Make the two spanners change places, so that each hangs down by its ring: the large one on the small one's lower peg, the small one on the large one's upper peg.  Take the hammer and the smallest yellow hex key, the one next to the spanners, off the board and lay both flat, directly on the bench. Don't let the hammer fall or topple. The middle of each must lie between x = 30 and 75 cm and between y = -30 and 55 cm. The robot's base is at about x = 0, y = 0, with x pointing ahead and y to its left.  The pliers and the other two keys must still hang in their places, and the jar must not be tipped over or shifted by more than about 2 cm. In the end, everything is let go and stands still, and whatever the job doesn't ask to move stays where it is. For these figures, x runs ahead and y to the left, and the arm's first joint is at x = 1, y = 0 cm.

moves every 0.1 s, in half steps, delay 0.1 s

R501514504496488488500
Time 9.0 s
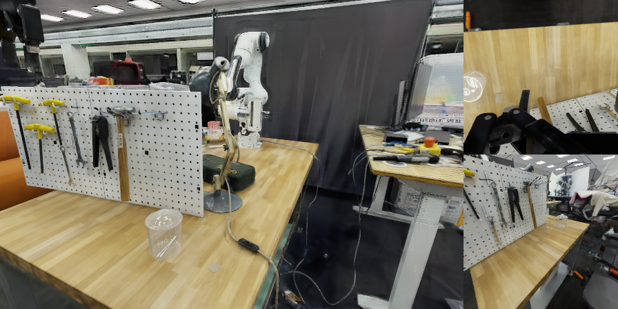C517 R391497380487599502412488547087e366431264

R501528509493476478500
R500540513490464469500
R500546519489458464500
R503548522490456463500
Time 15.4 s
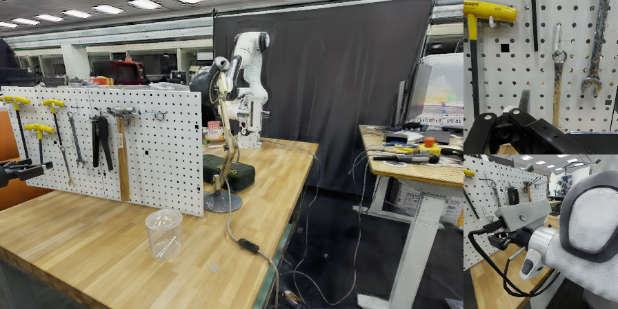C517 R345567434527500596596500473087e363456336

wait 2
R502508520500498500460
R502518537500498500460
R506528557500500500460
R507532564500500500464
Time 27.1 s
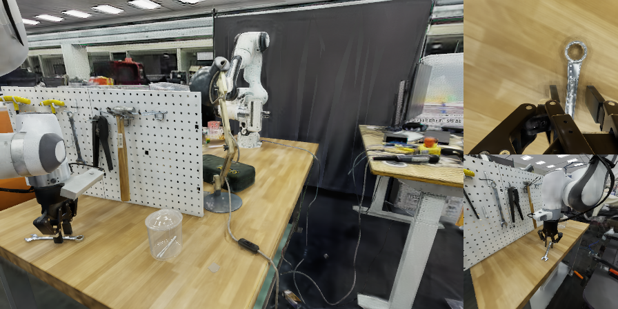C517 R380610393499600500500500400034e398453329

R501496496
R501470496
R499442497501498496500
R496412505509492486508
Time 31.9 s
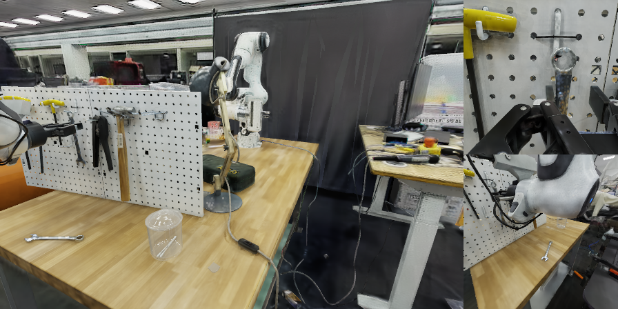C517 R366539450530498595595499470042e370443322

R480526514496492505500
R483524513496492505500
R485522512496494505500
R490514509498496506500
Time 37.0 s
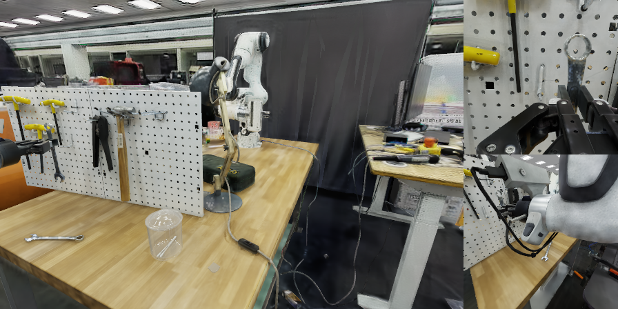C517 R353552437524502597597499476015e365445323

R466576518506506502490
R462576518506506502490
R469564517504506501490
R476556526504506501490e470558551
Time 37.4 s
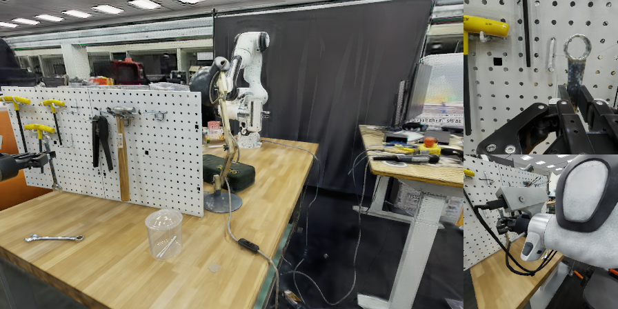C517 R349562437524502597597499476015e363451331

R484546535506506500490e472554545
R489536538506506500490
R493530533506506500490
R497522533506506500490
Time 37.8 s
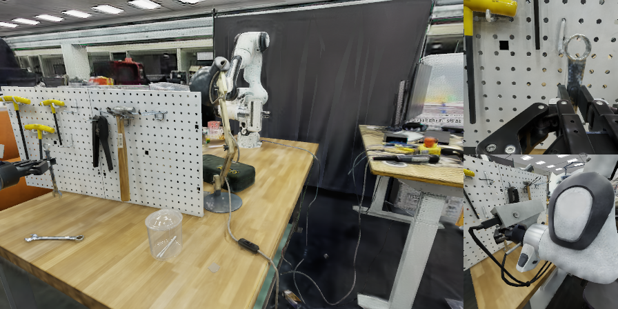C517 R346568440524503597597499476015e361457336

R501514532506506500490
R501510532506504500490
R501508532504504499490
R501508532
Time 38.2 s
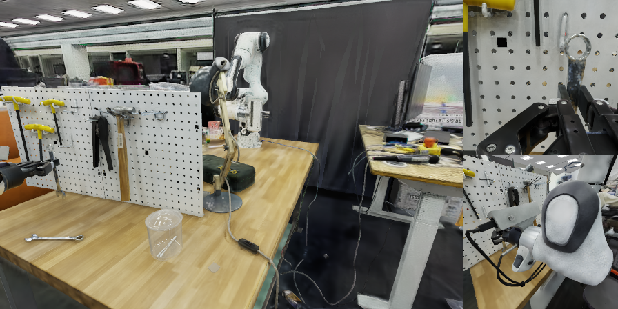C517 R347570443525502597597500475015e361459338

R500510532
R497512527
R497514522
R493514519
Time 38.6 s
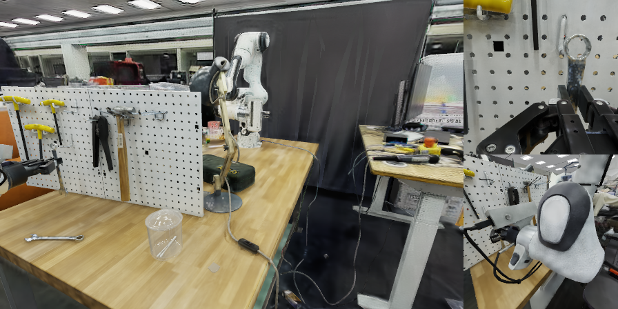C517 R348569445526501597597500474015e361460339

R494512517
R495512515
R495512515
R494510513
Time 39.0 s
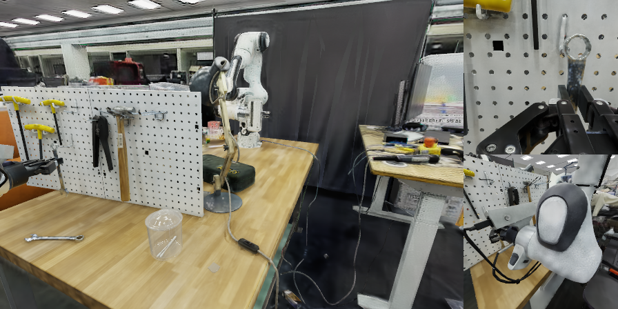C517 R348570446526501596596501474015e360461339

R495508509
R494504504
hold
hold
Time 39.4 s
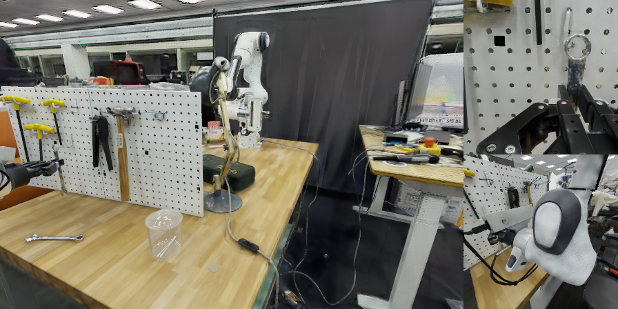C517 R347571447526501596596501474015e360462340

R501494498
R503496499
R503496499
R501496498
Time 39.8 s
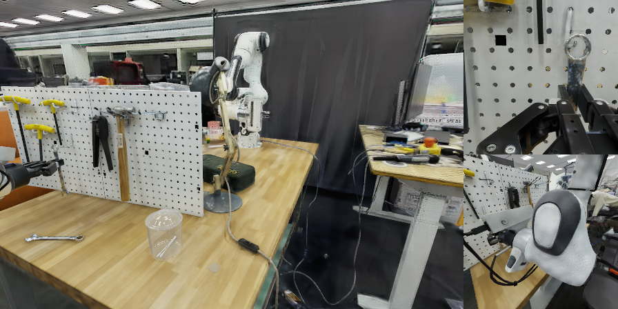C517 R347571448526501596596500474015e360462340

R501496498
R501496498
R501496498
R501496498
R501496498
R501496498
R501496498
R501496498
R501496498
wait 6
R501504503
R504506508
R505508515
R507510522
R508514526
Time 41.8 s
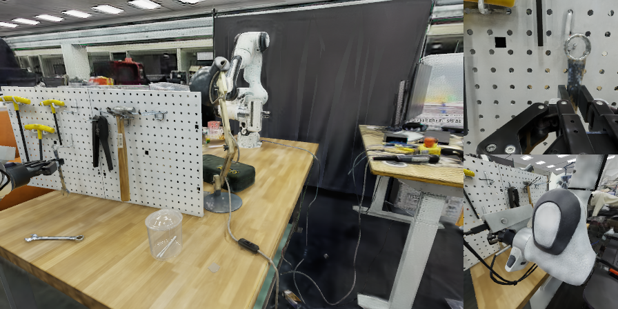C517 R347571448526500596596500474015e360462340

R508516530
R509520535
R506526536e490528518
R505530534e488528517
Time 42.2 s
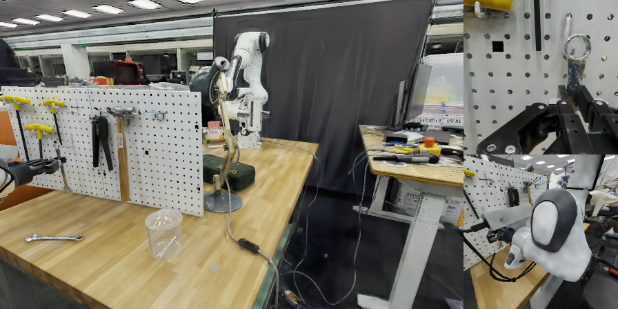C517 R348570449526499596596500474015e360462341

R503530533
R500530532
R496528528
R495528526
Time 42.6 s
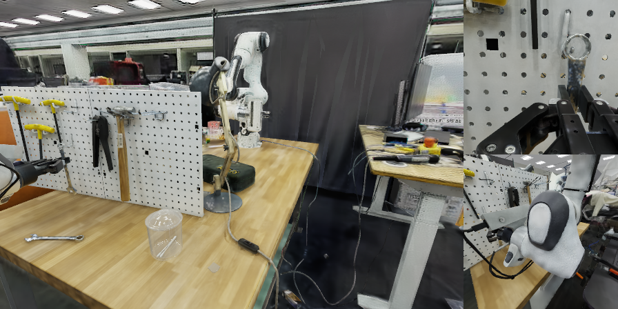C517 R350571452527499596596499473015e360464341

R495526521
R495524520
R496522518
R496522518
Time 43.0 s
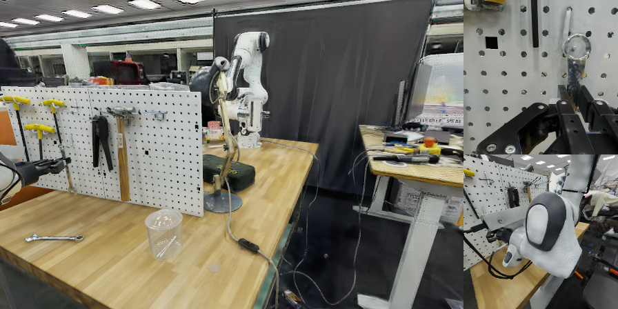C517 R350572453527500596596499473015e359465342

R497520516
R496514511
R498508506
R499504502
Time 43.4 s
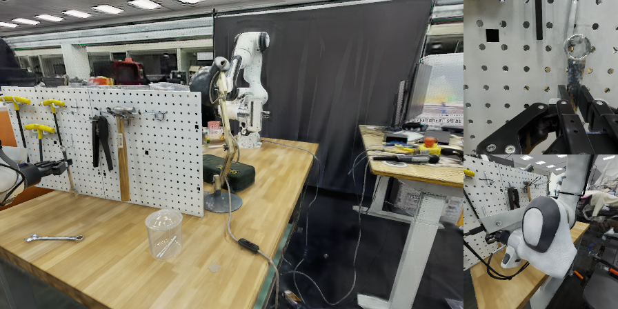C517 R349574455527500596596499473015e359466343

R499504497
R498504495
R498504495
R499504496
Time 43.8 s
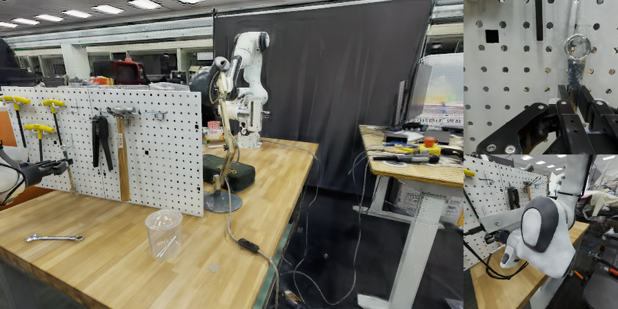C517 R349574455527500596596499473015e359467343

R499504496
R499504496
R499504496
R499504496
R499504496
R499504496
R499504496
R499504496
R499504496500500500518
R499504496500500500518
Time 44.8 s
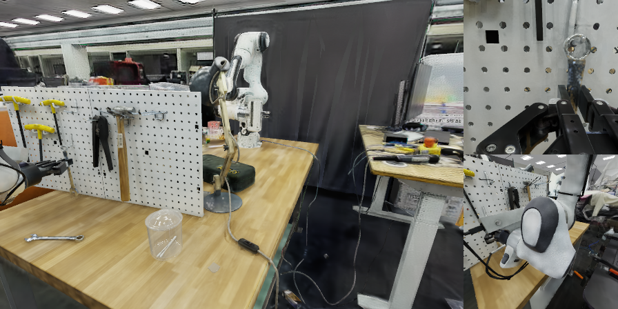C517 R349574455527500596596500473015e359467343

R499504496500500500518
R503494499503500499510
R507484505
R508480507
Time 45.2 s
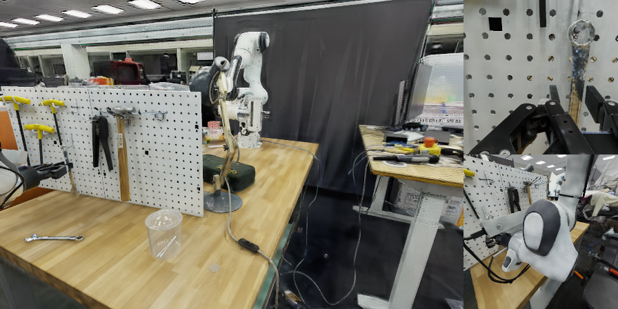C517 R348577454526502597597500474033e358467344

R506480506
R504482506
R502486505
R501492503
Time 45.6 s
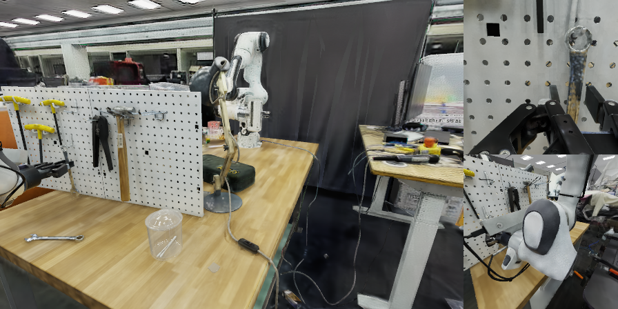C517 R349575455526500597597500474033e358467343

R502496501
R495498473
R487500447
R474472423
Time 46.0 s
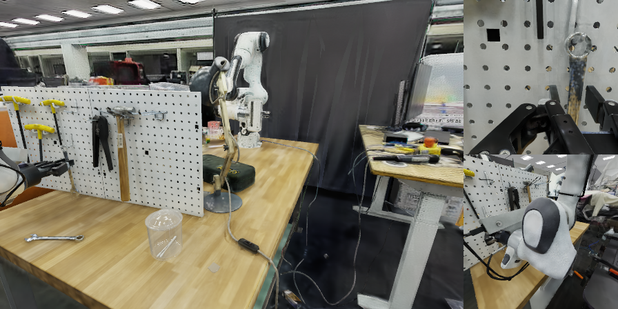C517 R349574454526500597597500474033e358465342

R461442410
R459398431
R460364456
R468344476
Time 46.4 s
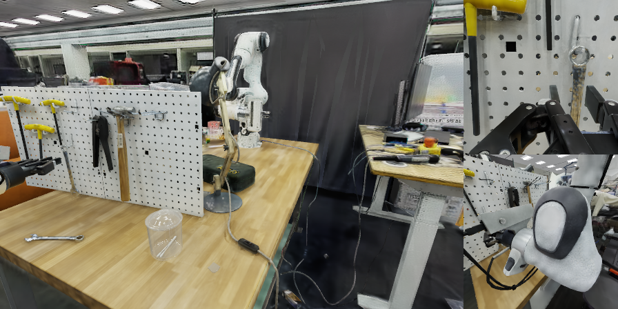C517 R343567446525499597597501475033e357460337

R470342488494504498500
R475352493493504495500
R476364496491502495500
R489402513491502495500
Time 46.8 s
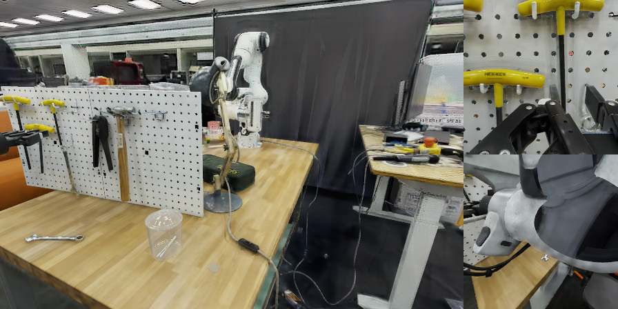C517 R337542447525497597597503475033e359447325

R500436530491502495500
R513472543491504495500
R516498552491504497500
R513510553491504497500
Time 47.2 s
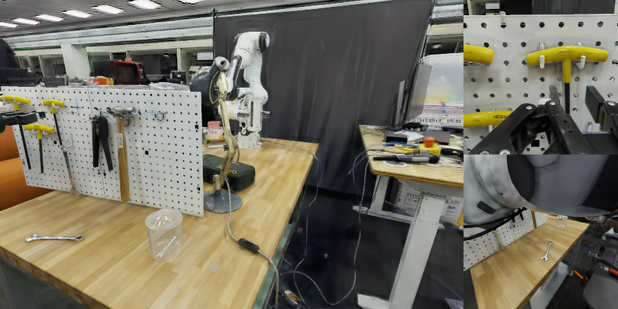C517 R338529451526497597597502474033e361442318

R506516544491502497500
R500520542493500495500
R497522539493500495500
R498522537493500495500
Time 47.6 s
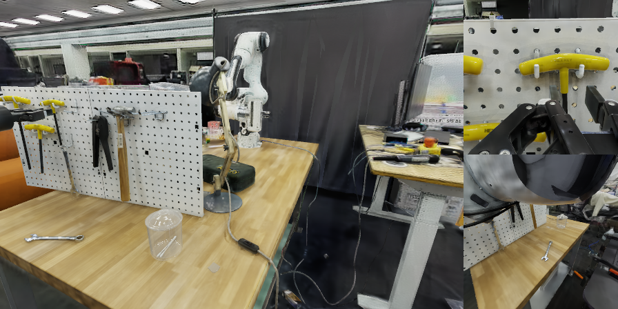C517 R340528455527498596596503474033e362443320

R498520537493500495500
R498518537493500495500
R498518535493498495500
R498518535493498495500
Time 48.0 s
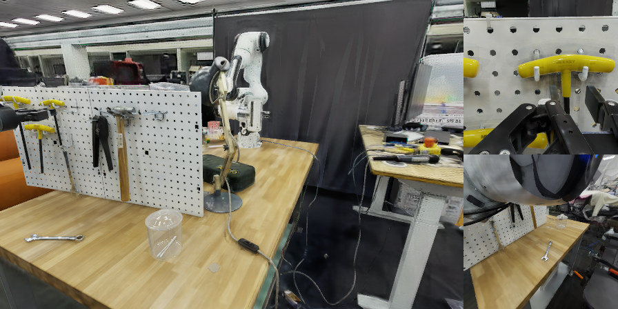C517 R341529458527498596596503473033e362444322

R496518528493500495500
R494518523493500495500
R492518518493500495500
R492518516493500495500
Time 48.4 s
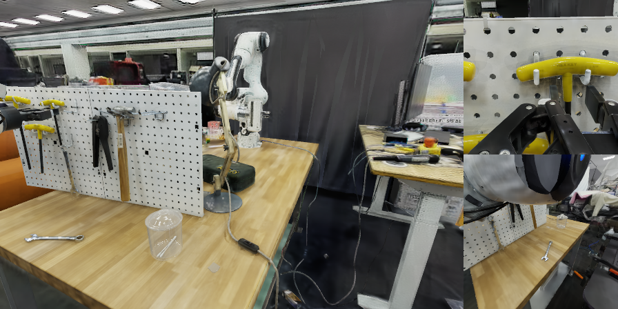C517 R341529460527498596596503473033e362445323

R493518514493500495500
R493518514493500495500
R495516513493500495500
R497512509
